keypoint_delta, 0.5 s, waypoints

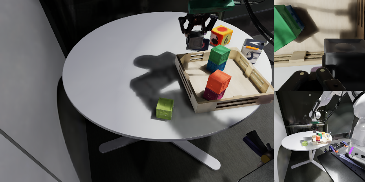R 201 398 660, 0 100 -1, -100 0 0, 48. Camera 547, -6 72 69, 100 8 0

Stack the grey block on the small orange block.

R531477365454500516544500487
